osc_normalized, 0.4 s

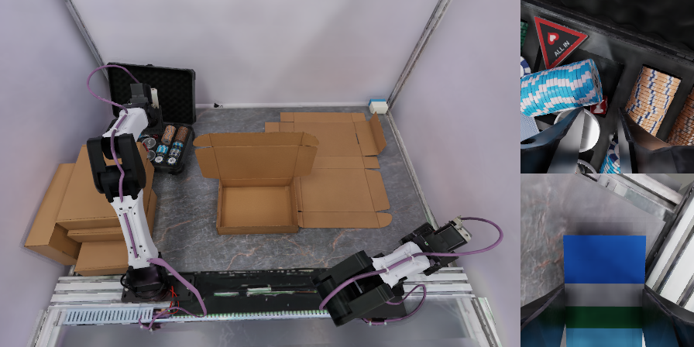R 82 -481 24, 30 -59 -75, -89 -46 0, 64. L 543 396 80, 59 20 -78, 19 -98 -10, 30. Camera -160 26 866, 54 -2 -84, -3 -100 1

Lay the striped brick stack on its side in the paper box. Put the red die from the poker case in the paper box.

[0.000, 0.000, 0.000, 0.000, 0.000, 0.000, -0.31, -0.001, 0.018, -0.041, 0.014, 0.003, 0.030, 0.29]
